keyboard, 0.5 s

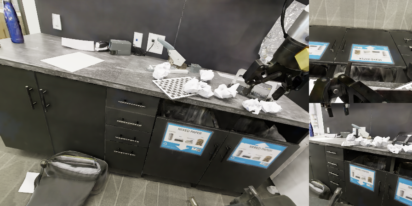R 347 162 387, 5 97 23, -100 5 4, 88. Camera 368, 10 53 84, 98 -19 0

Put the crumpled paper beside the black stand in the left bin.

> d2 r12 w52 i7 q1 j2
